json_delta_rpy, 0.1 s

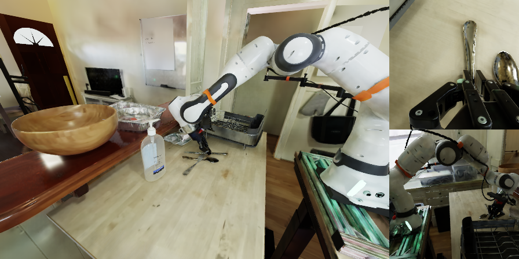R 566 -33 14, -53 -22 -82, -37 93 -1, 13. Camera 395 611 464, 34 -84 -43, -92 -40 4

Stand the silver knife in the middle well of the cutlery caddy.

{"arm": {"position": {"x": -0.2, "y": 0.0, "z": 14.7}, "grip": 0.00}}
